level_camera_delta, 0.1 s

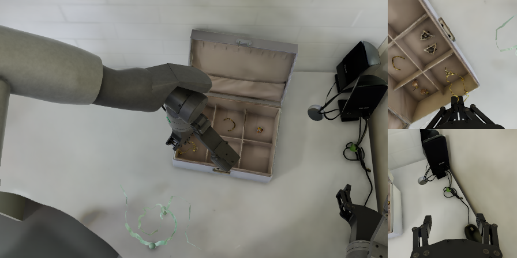R 328 906 165, 32 59 75, 92 0 -39, 72. L -20 1024 317, 1 100 0, -65 0 -76, 1. Camera 1119, 0 95 32, 100 0 0

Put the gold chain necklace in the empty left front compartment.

L503504500500500500499
